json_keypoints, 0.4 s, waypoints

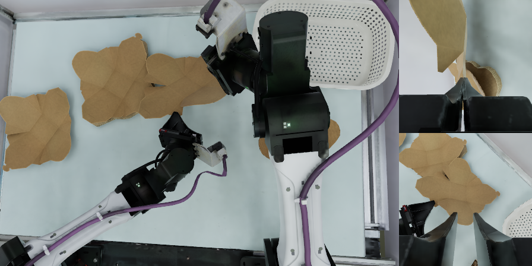R 481 -151 338, 52 67 -52, 75 -65 -9, 23. L 409 -38 135, 83 -21 -52, -53 1 -85, 0. Camera 295 -193 872, 10 13 -99, 2 -99 -13
{"right": {"points": [418.3, -231.5, 400.6, 465.3, -136.8, 339.8, 497.3, -164.7, 336.2]}, "left": {"points": [309.4, -12.4, 197.5, 403.2, -37.9, 126.4, 414.0, -38.0, 143.6]}}

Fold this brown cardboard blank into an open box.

{"right": {"points": [380.6, -161.0, 352.4, 401.4, -58.7, 289.8, 439.3, -75.7, 288.4]}, "left": {"points": [174.1, 47.1, 205.7, 268.9, 29.4, 133.7, 279.7, 29.6, 150.6]}}
